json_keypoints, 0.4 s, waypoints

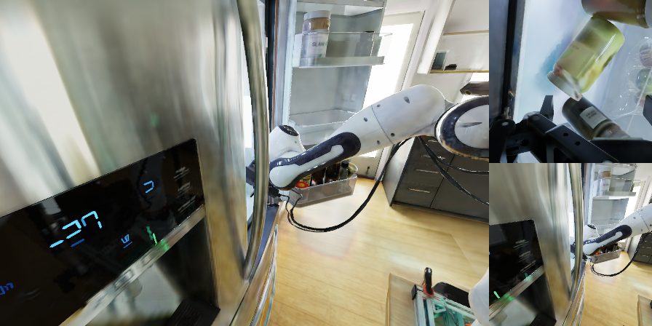R 737 -109 142, 54 4 -84, 79 33 52, 88. Camera 322 455 607, 52 -74 -43, -82 -57 -3
{"arm": {"points": [672.4, -113.5, 242.4, 695.0, -126.8, 113.5, 779.9, -91.7, 169.8]}}

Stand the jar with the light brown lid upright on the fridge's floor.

{"arm": {"points": [696.8, -126.9, 214.0, 708.1, -108.5, 84.2, 802.1, -112.7, 136.5]}}
